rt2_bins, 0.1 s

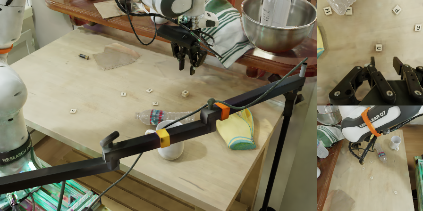R 595 -193 114, 0 1 -100, 8 100 1, 44. Camera -375 -796 811, 64 48 -60, 60 -80 0

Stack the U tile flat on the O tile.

0 128 128 127 128 128 128 129
